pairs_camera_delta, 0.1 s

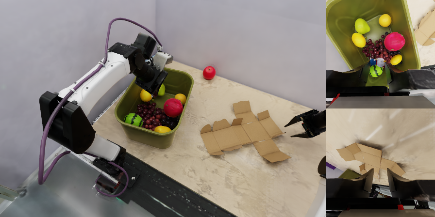R 556 94 765, -16 38 91, 34 89 -31, 44. L -46 -73 727, 34 21 92, 76 52 -40, 43. Camera 741, 1 -63 -78

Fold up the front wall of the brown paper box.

R: position x=+1 y=-2 z=-2 rotation rx=+0.4 ry=+0.3 rz=-0.3 grip=-1 | L: position x=+0 y=-3 z=+2 rotation rx=+1.9 ry=+2.0 rz=-0.1 grip=-6
